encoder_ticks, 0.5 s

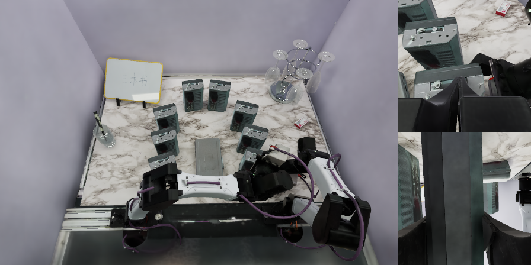R joints -13 62 29 -52 -44 97, 181 -196 100, 21 67 -71, -95 31 1, 59. L joints -86 115 89 -6 -59 -25, 179 -193 188, 89 -37 -26, -40 -91 -6, 3. Camera -146 61 940, 50 -1 -87, -2 -100 1
1896,2757,2378,1455,1543,3155,59,1074,3355,3061,1981,1376,1765,3

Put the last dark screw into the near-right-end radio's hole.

1896,2757,2378,1455,1543,3155,48,1075,3347,3072,1983,1384,1759,0
